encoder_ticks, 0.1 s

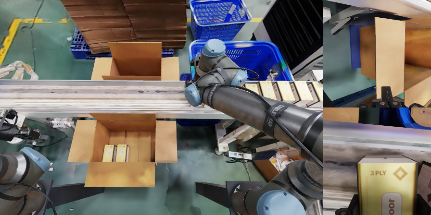R joints -56 -109 -111 -52 92 28, 518 -285 64, 0 0 -100, 10 -99 0, 75. L joints -33 -89 -145 -73 70 64, 271 478 29, 0 -67 -74, 0 -74 67, 0. Camera 99 -99 802, 40 0 -92, 1 -100 0
1408,809,789,1461,3089,2362,75,1675,1041,393,1219,2847,2775,0

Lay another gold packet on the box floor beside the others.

1408,809,790,1461,3089,2362,72,1675,1041,393,1219,2847,2775,0
